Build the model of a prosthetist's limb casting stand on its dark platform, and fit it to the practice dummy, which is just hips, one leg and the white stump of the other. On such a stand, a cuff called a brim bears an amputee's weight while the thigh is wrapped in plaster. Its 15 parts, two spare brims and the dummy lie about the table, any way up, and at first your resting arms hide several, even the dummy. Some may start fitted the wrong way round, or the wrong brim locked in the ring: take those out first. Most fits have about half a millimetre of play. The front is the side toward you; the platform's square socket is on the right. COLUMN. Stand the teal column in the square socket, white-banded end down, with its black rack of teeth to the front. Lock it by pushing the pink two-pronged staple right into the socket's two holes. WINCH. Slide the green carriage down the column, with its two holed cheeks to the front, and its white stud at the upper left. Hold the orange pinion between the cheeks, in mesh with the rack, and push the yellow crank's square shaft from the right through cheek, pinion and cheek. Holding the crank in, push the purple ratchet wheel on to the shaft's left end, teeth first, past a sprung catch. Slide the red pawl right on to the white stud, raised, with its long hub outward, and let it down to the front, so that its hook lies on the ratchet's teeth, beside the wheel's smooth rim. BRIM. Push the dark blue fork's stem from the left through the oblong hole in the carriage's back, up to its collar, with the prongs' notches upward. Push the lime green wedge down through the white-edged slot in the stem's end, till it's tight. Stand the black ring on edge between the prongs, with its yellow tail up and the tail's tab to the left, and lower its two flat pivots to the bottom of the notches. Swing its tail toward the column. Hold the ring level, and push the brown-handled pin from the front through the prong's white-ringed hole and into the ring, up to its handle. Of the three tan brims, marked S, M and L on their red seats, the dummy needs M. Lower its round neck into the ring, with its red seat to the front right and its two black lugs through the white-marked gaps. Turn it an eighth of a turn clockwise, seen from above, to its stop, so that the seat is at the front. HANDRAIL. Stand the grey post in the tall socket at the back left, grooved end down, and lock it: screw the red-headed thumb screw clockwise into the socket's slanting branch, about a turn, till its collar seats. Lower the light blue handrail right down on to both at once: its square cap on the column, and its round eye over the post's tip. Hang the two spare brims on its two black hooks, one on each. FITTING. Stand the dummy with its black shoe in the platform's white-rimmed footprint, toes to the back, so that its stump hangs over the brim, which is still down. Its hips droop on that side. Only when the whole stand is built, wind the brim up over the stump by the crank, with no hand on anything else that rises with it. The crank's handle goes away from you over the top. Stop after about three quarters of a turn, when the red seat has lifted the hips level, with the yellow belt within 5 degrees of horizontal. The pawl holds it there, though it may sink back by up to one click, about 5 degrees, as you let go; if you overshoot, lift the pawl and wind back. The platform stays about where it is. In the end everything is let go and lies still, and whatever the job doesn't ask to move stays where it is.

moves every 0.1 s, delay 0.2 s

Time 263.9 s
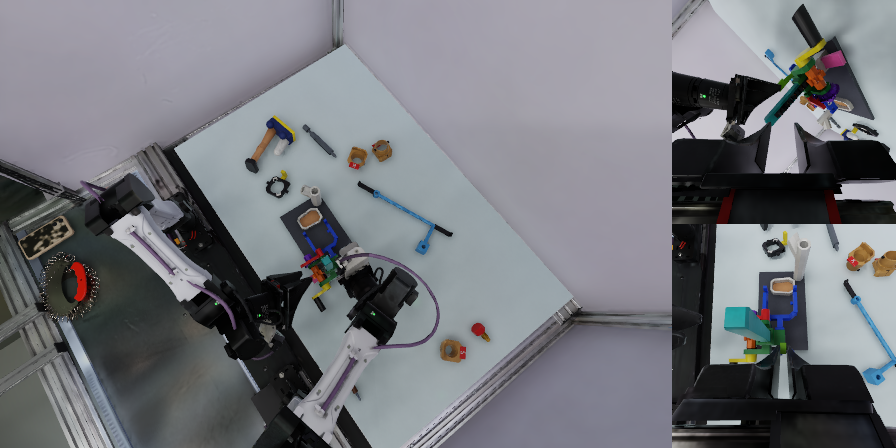C575 R508707284454552572584500554010 L485697273578557528437567539036

R495500497499499503491
R495500497499499503491
R495500497499499503491
R495500497499499503491
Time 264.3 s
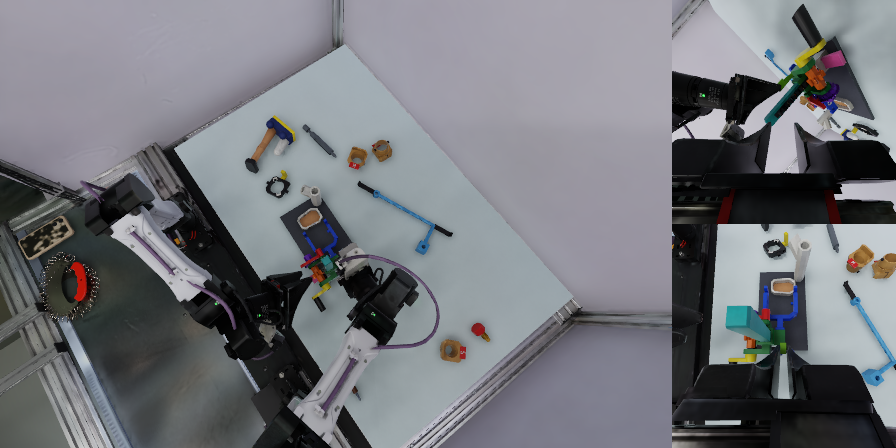C575 R507707284454551572584499555010 L485697273578557528437567539036

R495500497499499503491
R495500498499500503491
R495500498499500503491
R496500498499500503491
R496500498499500503491
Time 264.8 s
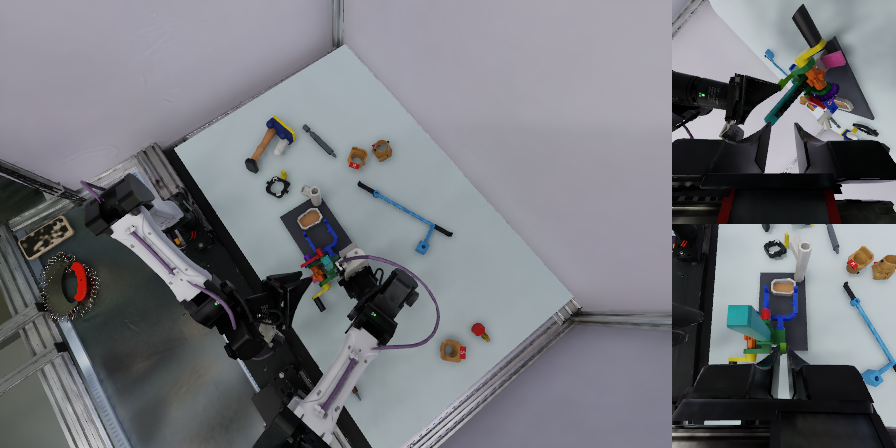C575 R507707284453551572584499555010 L485697273578557528437567539036

R496500498499500503491
R496500499
R497500499
R497500499
R498500499
R498500499
R498500499
R498500499
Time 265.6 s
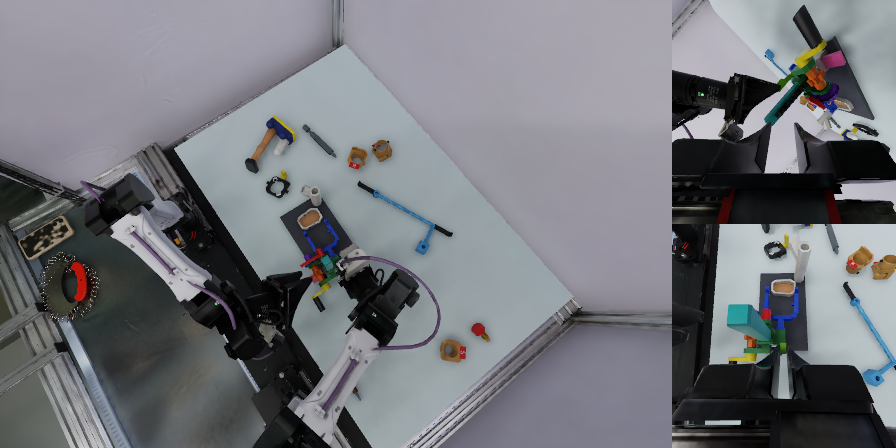C575 R508707283453550573584499555010 L485697273578557528437567539036

R498500499
R498500499
R504500501499504499491
R510500503499509498491
R509498502499508497491
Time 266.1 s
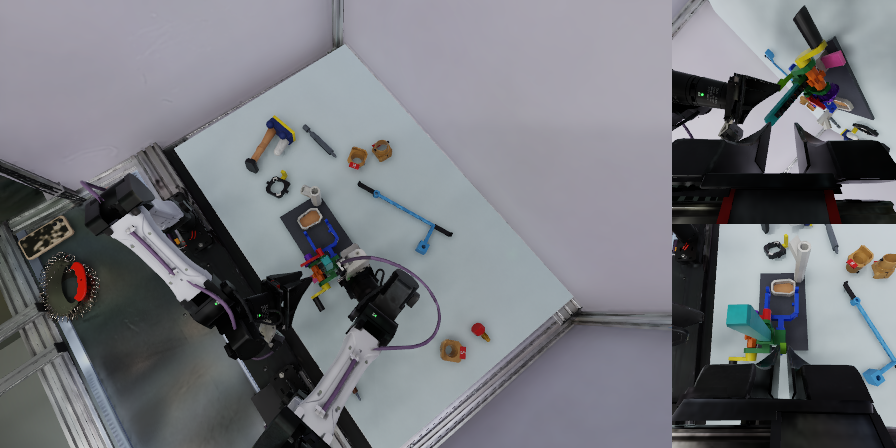C575 R508707283453550573584500554009 L485697273578557528437567539036

R509497502499507497491
R507496501499505496491
R506496501499504496491
R504495500499503496491
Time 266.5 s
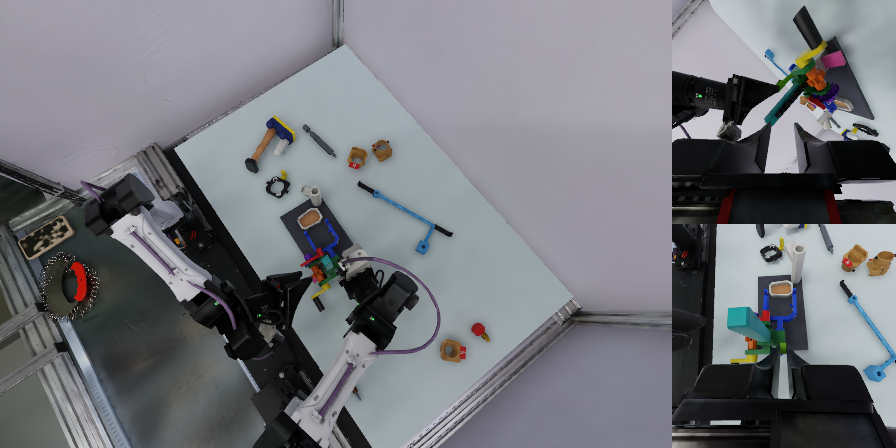C575 R508706283456549575586501550009 L485697273578557528437567539036

R503494499499502495491
R509494504502502490491
R512494506503502487491
R514496508503502487491
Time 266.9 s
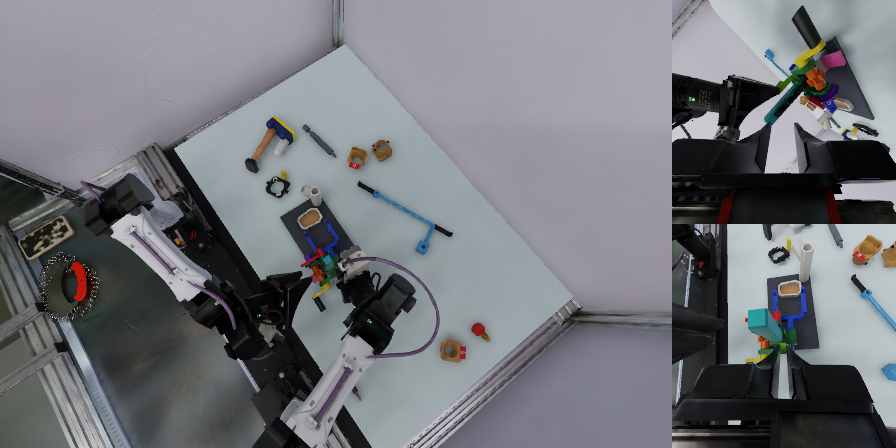C575 R504704281453549573587511549009 L485697273578557528437567539036

R514499508503502488491
R516501509503502487491
R520501510504502486491
R521500511504502485491
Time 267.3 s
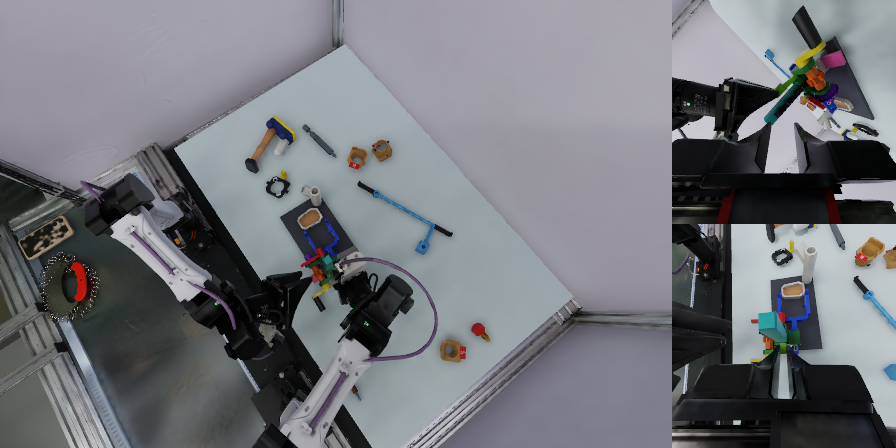C575 R502703280452549573586512549010 L485697273578557528437567539036

R521500511504502485491
R521500511504502486491
R521500511504502486491
R520500510503503487491
R517500508502503489491
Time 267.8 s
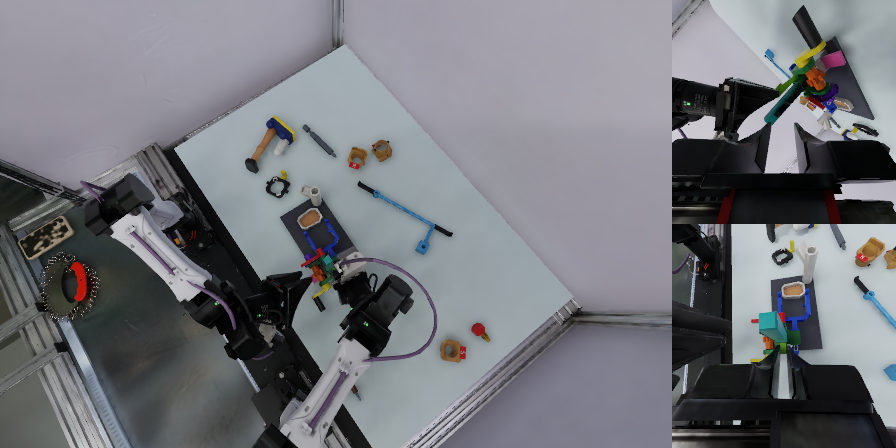C575 R502703280452549573586510550010 L485697273578557528437567539036

R512500506501502493491
R507499504501501496491
R503498502
hold
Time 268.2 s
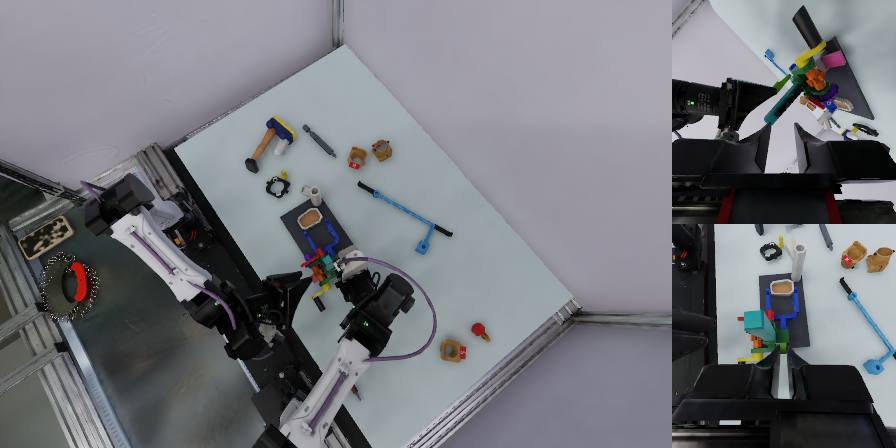C575 R507703282459552575588500548010 L485697273578557528437567539036

R498501499
R498501499
R498501499
R498501499
R498501499
R498501499
R498501499
R498501499
R498501499
R498500499
R498500499
R498500499
R499500499
R500500498500499502491
R498500499
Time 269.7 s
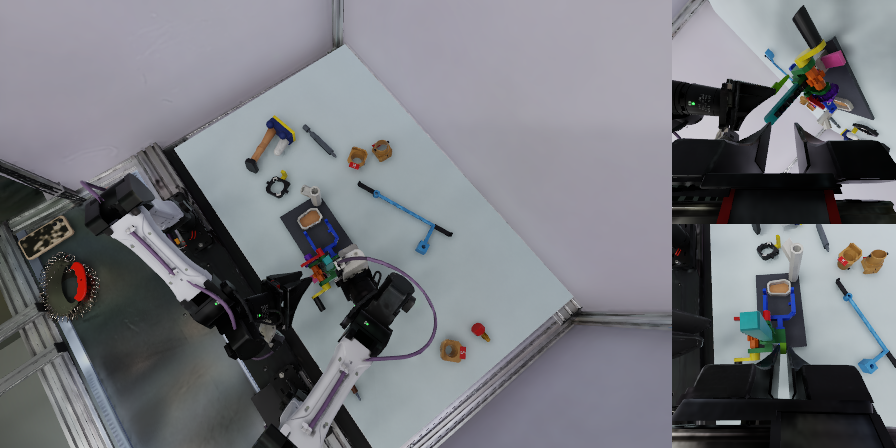C575 R508703282460552575588498548010 L485697273578557528437567539036

R496500499
R496500500
R497500499
R498501499
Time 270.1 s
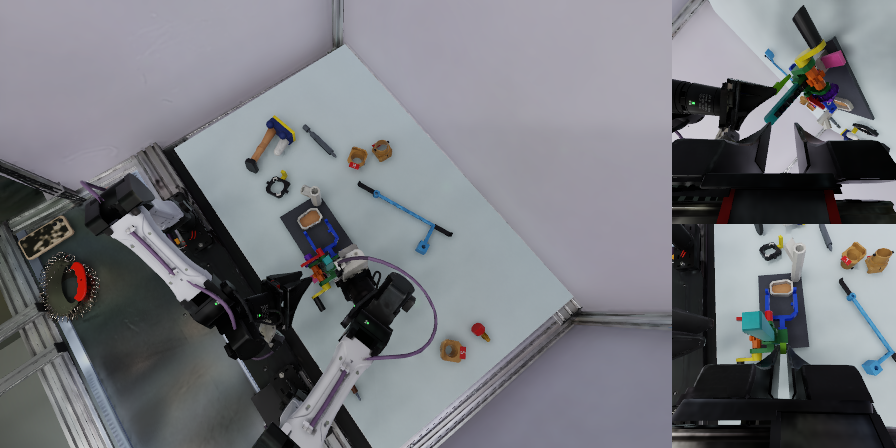C575 R507704282458552575587500548010 L485697273578557528437567539036

R498502499
R498502499
R497503499
R497504500
R497505500
R497505500
R497506499
R497506499
R497506499
R497505499
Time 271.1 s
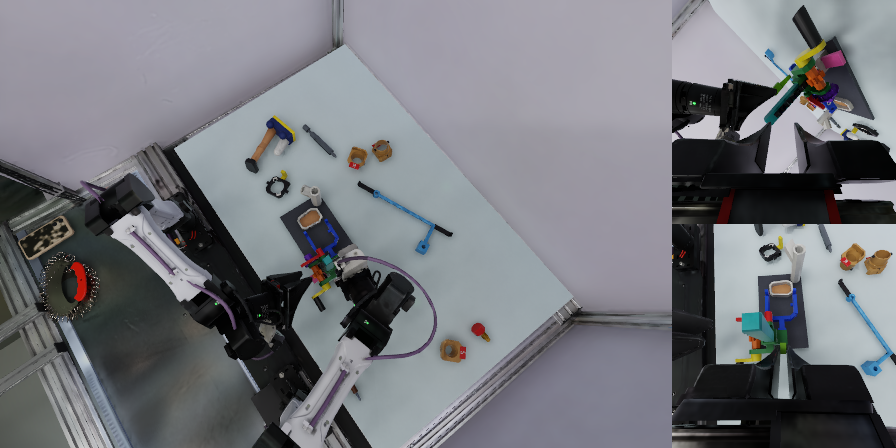C575 R507704282459552575587500549010 L485697273578557528437567539036

R497505499
R498504498
hold
hold
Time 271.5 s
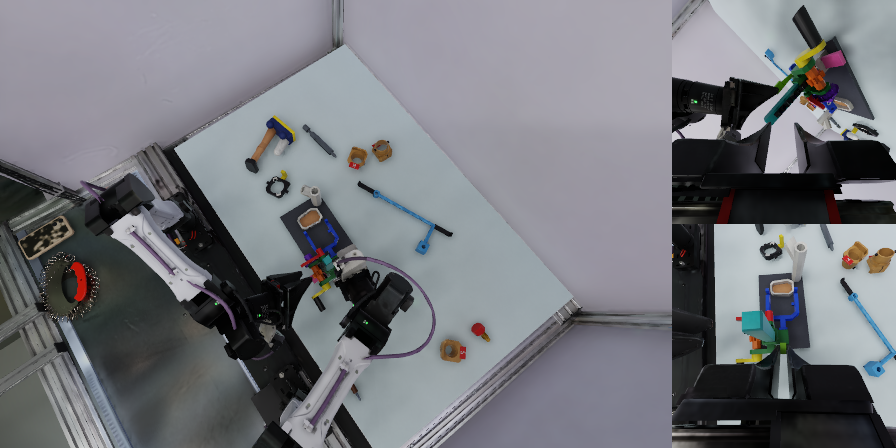C575 R506705282458552575587500549010 L485697273578557528437567539036

hold
hold
hold
hold
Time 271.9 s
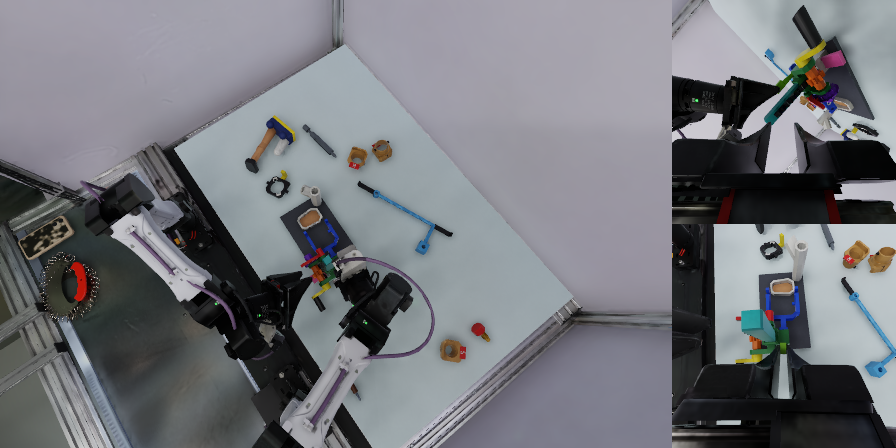C575 R506705282458552575587500549010 L485697273578557528437567539036

R500499500
R500500500
hold
R500501500
R500502501
R500502501
R501503501
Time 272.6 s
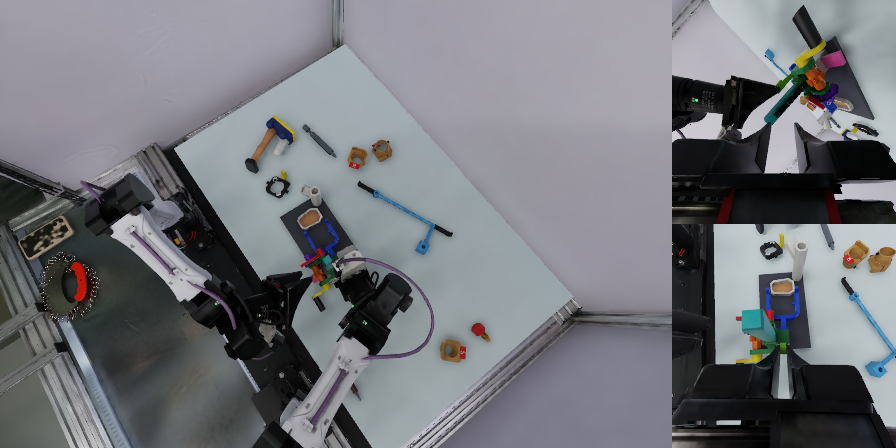C575 R506705282458551575587500549010 L485697273578557528437567539036

R500504500
R500503500
R500503500
R500503500
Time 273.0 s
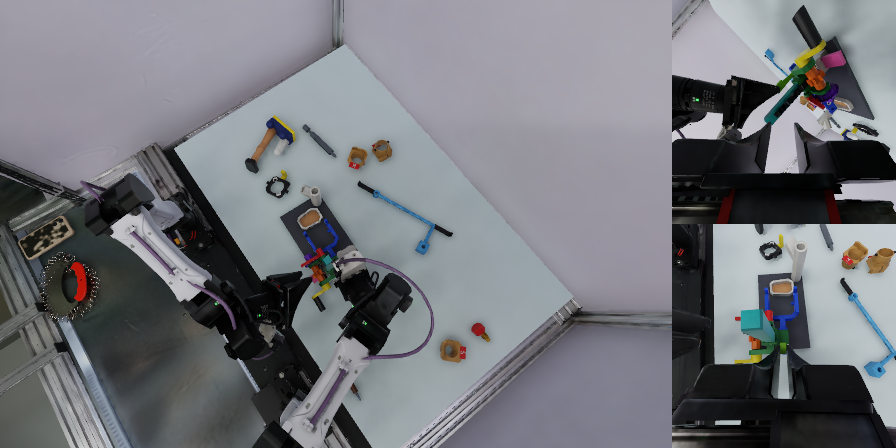C575 R506706282459551575587499549010 L485697273578557528437567539036

R500503500
R500503500
R500503500
R500503500
R500502500
R500502500
R500502500
R500502500
R500502500
R500502500
R500502500
R500502500
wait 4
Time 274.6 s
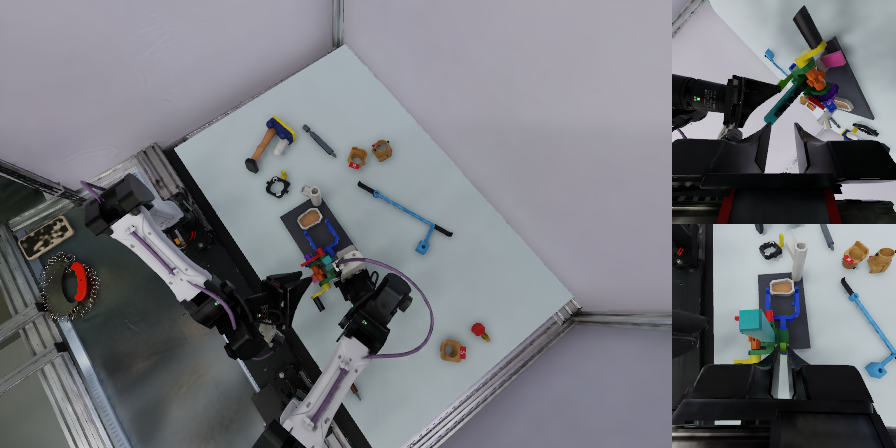C575 R506706283458551575587500549010 L485697273578557528437567539036

R501502500499501500491
R501503500
R501505500
R501506500
R501507500499502500491
R501508500
R501508500
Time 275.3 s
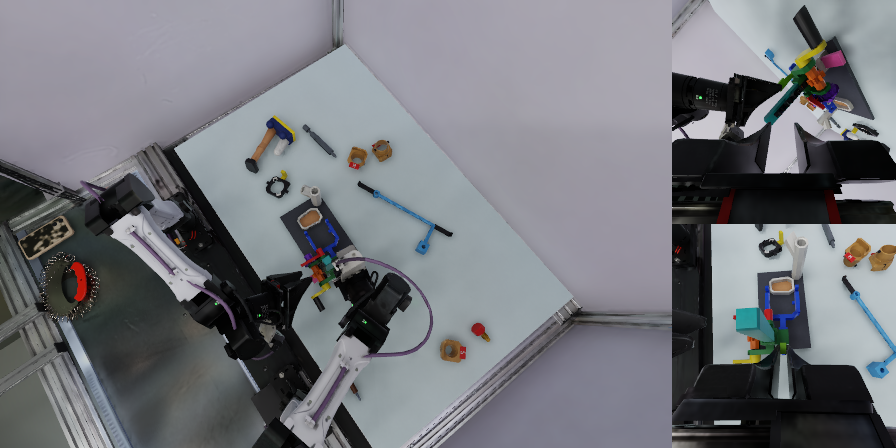C575 R506707282459552575587500548010 L485697273578557528437567539036

R501508500
R501508500
R500509500
R500510499
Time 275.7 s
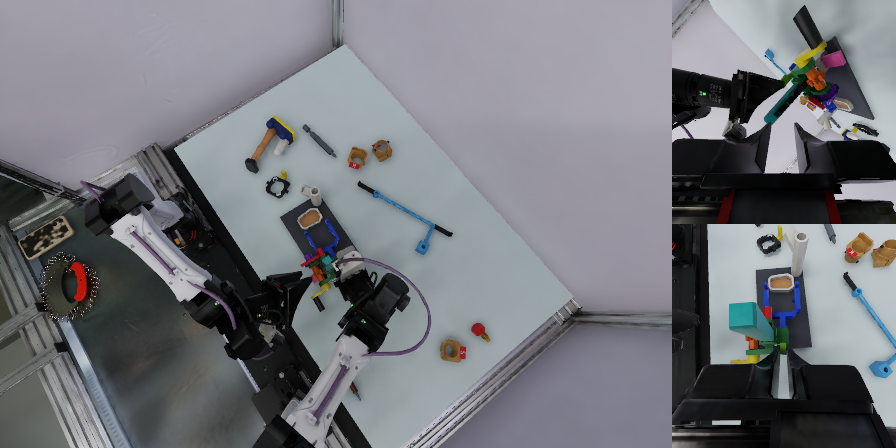C575 R506710282459552575588500548010 L485697273578557528437567539036

R500510499499501501491
R500511497497501502491
R500513495495502502491
R500515493494502502491
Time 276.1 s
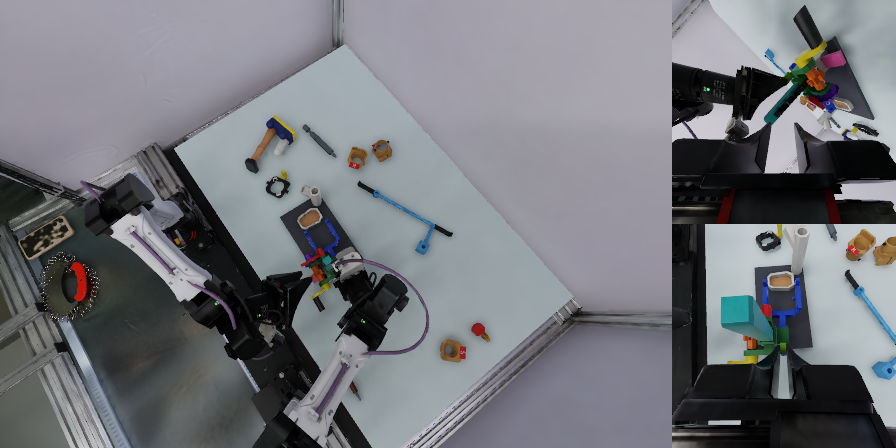C575 R506712283460552575588499548010 L485697273578557528437567539036

R499518491493502502491
R499518491493502502491
R499517491493502502491
R500513494495502502491
R500508497497501501491
R500505498499501501491
R500503500500500501491
R500503500
R500503500
R500503500
R500503500
R500503500
R500503499
R500503499
R500503499
R500503499
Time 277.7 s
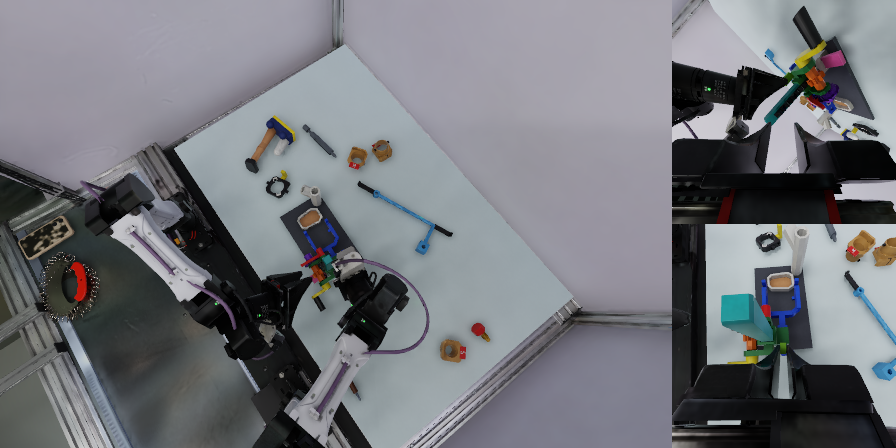C575 R506712283459552575588499548010 L485697273578557528437567539036

R501510494495502501491
R501517489491503501491
R501521486488503502491
R501525483486504502491
R501528481484505503491
R500531478483505503491
R500531478483505503491
R500530479483505503491
R500530479483505503491
R500530479483505503491
R500522485488503502491
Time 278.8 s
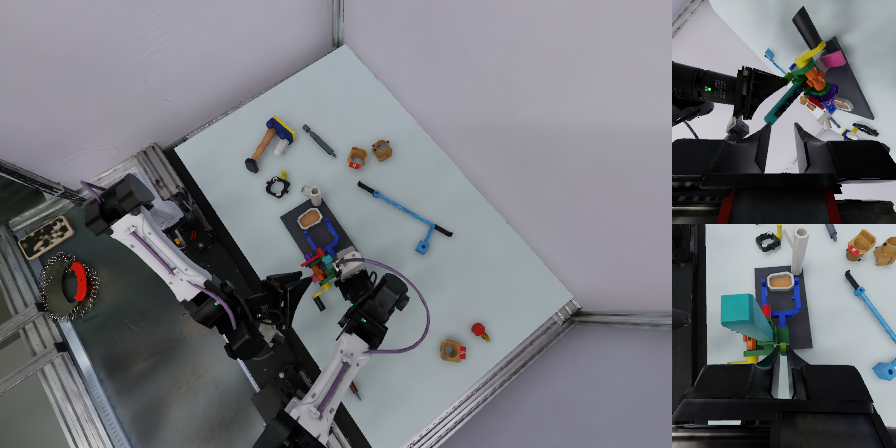C575 R506712283459552575588500548010 L485697273578557528437567539036

R501514491493502501491
R500507496497501500491
R499501500501500500491
R500502499
R500502499
R500502499
R500502499
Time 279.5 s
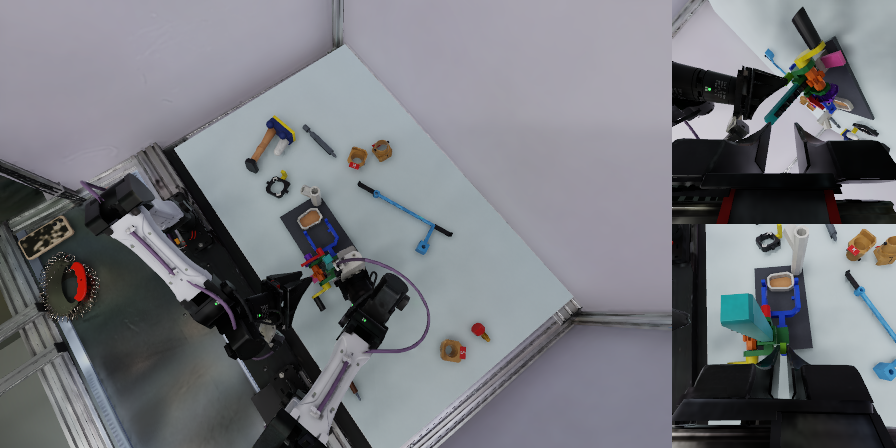C575 R506712283459552575588500548010 L485697273578557528437567539036

R500502499
R500502499
R500502499
R500502499
R504500498498501499491
R508497497496502499491
R510498495496503499491
R512499494495504499491
R509506490492504499491
R508514486489505499491
R507522480485506500491
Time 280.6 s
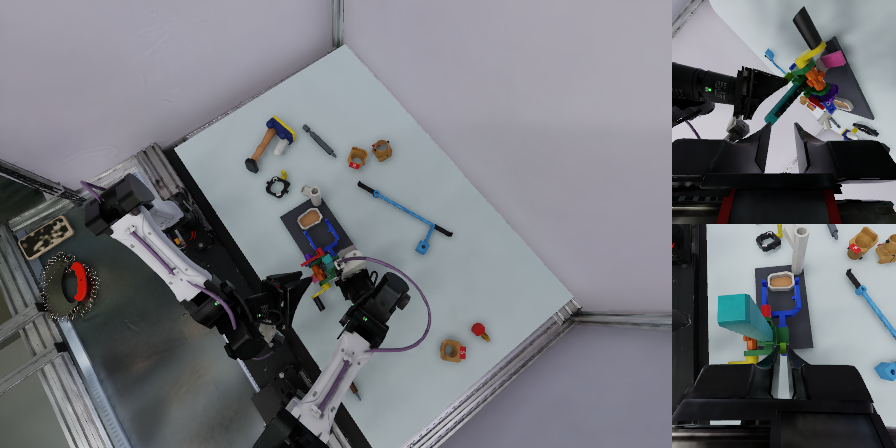C575 R506712283458552575588502548010 L485697273578557528437567539036

R506530473481507500491
R504534470479507501491
R504538467477507501491
R503537468477507501491
R502536468478507501491
R503523479485505501491
R503510489492503500491
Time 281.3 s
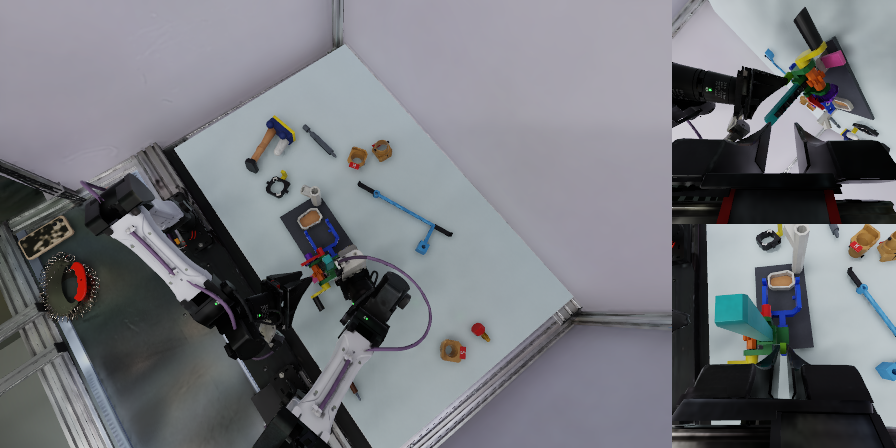C575 R506712283458553574588502548010 L485697273578557528437567539036

R501503496498501499491
R498496502504499498491
R498497501503499499491
R500497500
R501497499
R500497499
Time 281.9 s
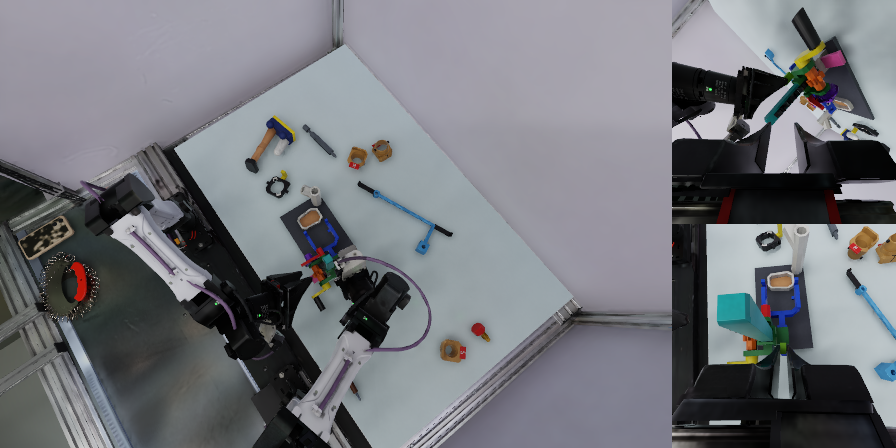C575 R506712283458552575588502548010 L485697273578557528437567539036

R501497499
R501497499
R501498499
R500497499
R503495500
R505493500500501500491
R505494500500501500514
R504493500500500500514
R503493500500500500513
R503491501
R504489502
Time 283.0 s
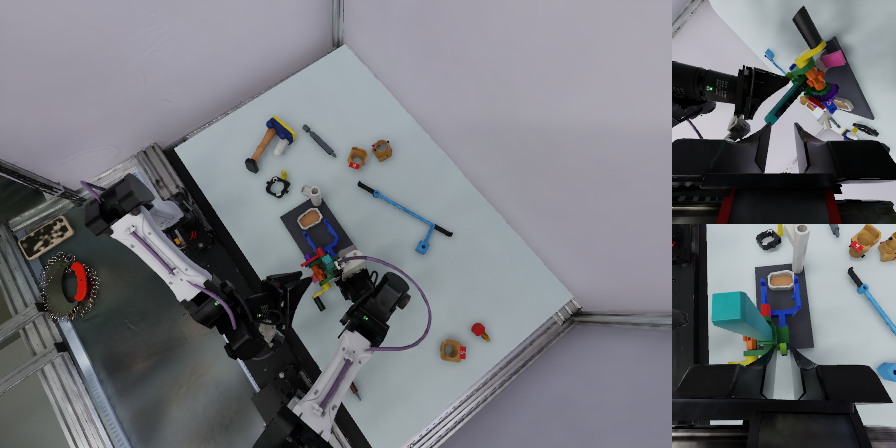C575 R506713283458553574588503548021 L485697273578557528437567539036

R504488503502500498500
R504489503503500498500
R504490502503500498500
R503494501
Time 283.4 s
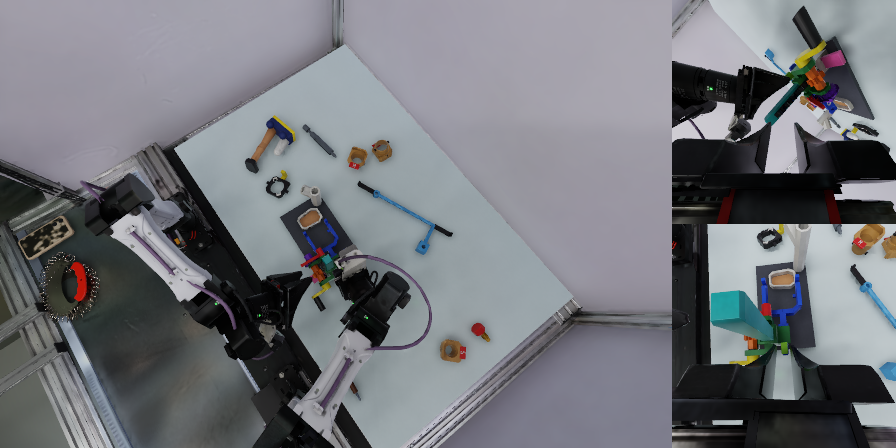C575 R506713283458553574588504548022 L485697273578557528437567539036

R501494490501499499500 L490498514493494502500
R500493481501498499500 L480495528487487504500
R503488474500499501500 L469487549480478505500
R504484471500499503500 L461480563475471505500
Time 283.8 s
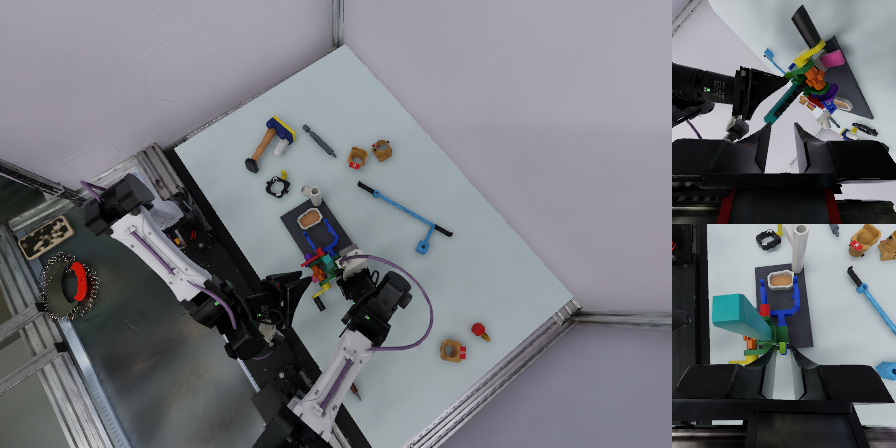C575 R507712282458553574588503548022 L484697274577557529436567538036

R513475469496509509500 L456478571473466506500
R521466468494519513500 L454481572473463507500
R521462468492528518500 L454486567474461508500
R515463469491534523500 L454488562475460508500
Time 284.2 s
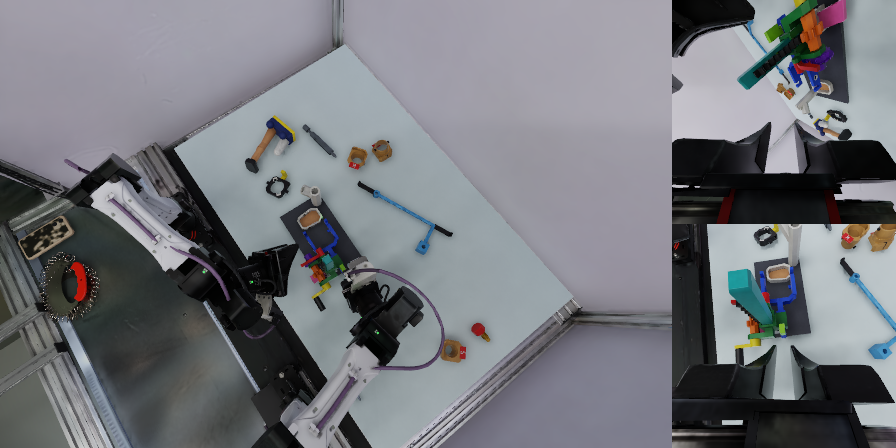C575 R512706274462554575591505542022 L476690293566566536428570505036

R508473467490537525500 L455491554476459508500
R506483464490539526500 L455493549477459509500
R509492462490541524500 L458495541477459508500
R510502461491541523500 L460497535478459508500
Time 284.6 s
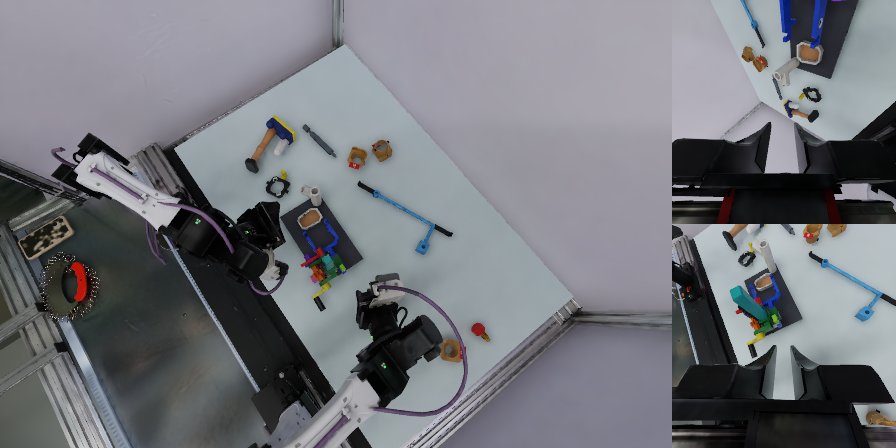C575 R519694265479552583597520513022 L465685314547577543432563461036

R511512467492537521500 L464499528478459507500
R512515474493533519500 L469501523478458507500
R513515483495527516500 L477507518478458507500
R514513489497523513500 L484512515478458507500
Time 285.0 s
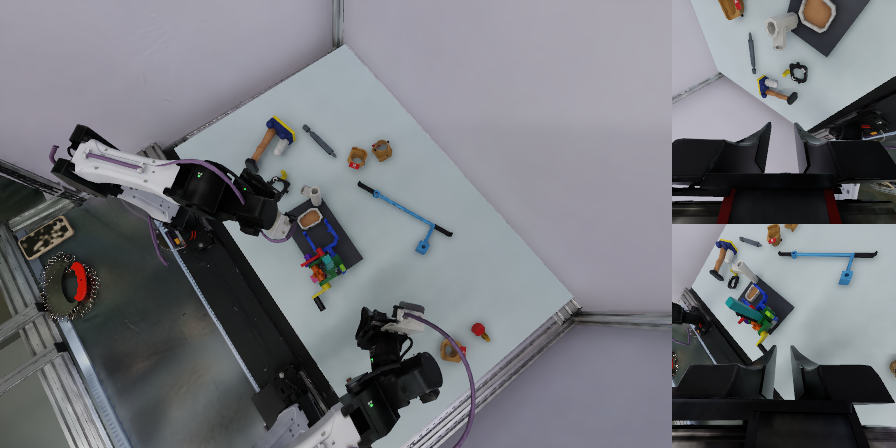C575 R523689255500554584591535477022 L455682329525587543454549426036

R513512493498518509500 L493516513477459505500
R513510496499514506500 L501516512477459502500
R510509498499510503500 L508518513477458500500
R508508499499507502500 L513521514477458499500
